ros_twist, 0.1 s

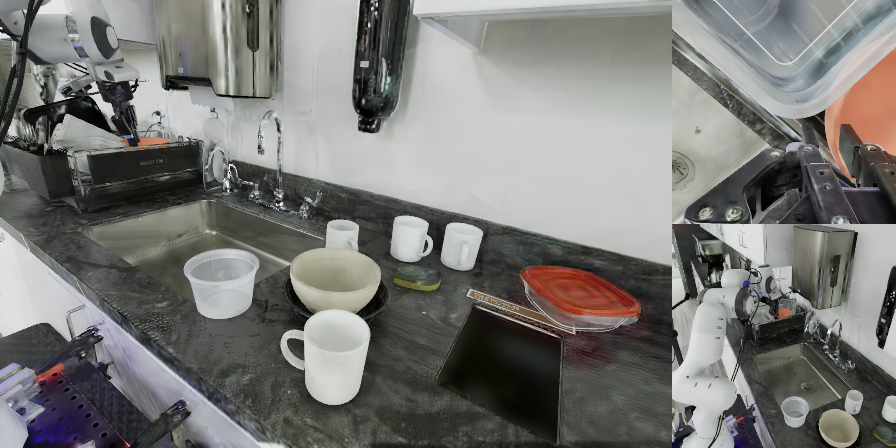R 534 559 326, 22 6 -97, 65 73 19, 21. Camera 24 -474 499, 79 49 -37, 55 -83 7

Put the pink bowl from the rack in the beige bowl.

twist: {linear: {x: 0.003, y: 0.002, z: -0.029}, angular: {x: 0.00, y: 0.00, z: 0.00}}
gripper: {position: 0.020}
